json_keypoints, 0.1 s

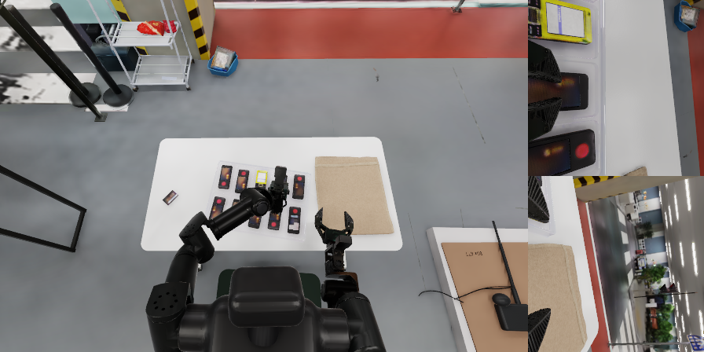R 436 -279 140, 99 -10 -12, -11 -99 -12, 95. L 581 -55 41, 64 -9 -76, -14 -99 1, 19. Camera 66 -10 1243, 42 3 -91, 3 -100 -2
{"right": {"points": [317.4, -267.3, 154.0, 442.5, -222.7, 146.7, 429.4, -335.7, 132.8]}, "left": {"points": [504.4, -44.0, 132.9, 578.4, -74.5, 41.3, 583.8, -35.6, 41.1]}}

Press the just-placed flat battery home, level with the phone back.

{"left": {"points": [505.6, -43.9, 123.0, 579.8, -73.8, 31.6, 585.1, -35.8, 31.5]}}
